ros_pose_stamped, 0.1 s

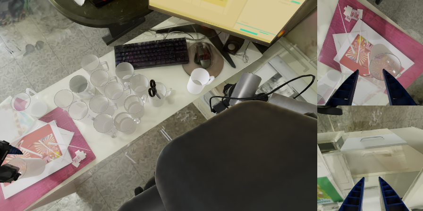R 202 -409 -16, 9 -26 -96, 99 9 7, 30. L 369 485 172, -6 -6 -100, -64 77 0, 49. Camera 132 32 889, 22 -12 -97, -49 -87 0
right_pose: {position: {x: 0.2018, y: -0.4094, z: -0.0163}, orientation: {x: 0.673, y: 0.727, z: -0.062, w: 0.123}}
right_gripper: {position: 0.0298}
left_pose: {position: {x: 0.3687, y: 0.4850, z: 0.1722}, orientation: {x: 0.341, y: -0.939, z: 0.017, w: 0.039}}
left_gripper: {position: 0.0495}

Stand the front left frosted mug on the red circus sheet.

finished: true
